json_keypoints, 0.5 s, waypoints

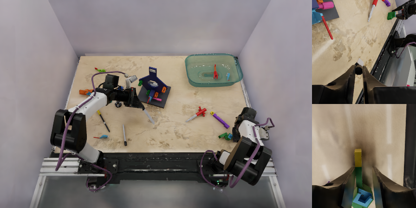R 147 -437 20, -3 -47 -88, -99 13 -3, 31. L 286 86 139, 12 -87 -47, -46 -47 75, 13. Camera -155 12 954, 48 0 -87, 0 -100 0
{"right": {"points": [150.8, -381.5, 125.7, 172.1, -440.7, 20.4, 121.8, -434.0, 18.7]}, "left": {"points": [271.0, 191.5, 195.3, 278.3, 78.8, 151.5, 293.5, 94.2, 126.8]}}

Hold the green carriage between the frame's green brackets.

{"right": {"points": [153.3, -385.0, 127.0, 178.9, -443.9, 22.5, 128.9, -438.3, 19.2]}, "left": {"points": [270.8, 191.4, 195.4, 281.3, 81.8, 146.6, 290.5, 91.2, 131.6]}}
